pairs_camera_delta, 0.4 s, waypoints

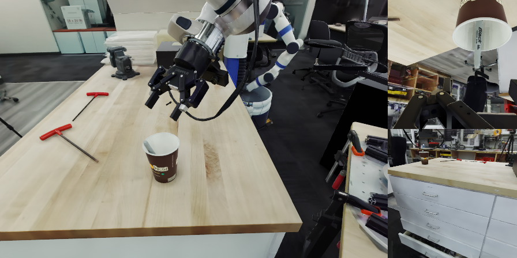R -74 -38 455, -50 86 -11, 77 39 -51, 76. Camera 408, -1 -83 -56

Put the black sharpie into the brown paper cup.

position x=+5 y=+5 z=+0 rotation rx=-1.3 ry=+0.6 rz=-1.9 grip=+11
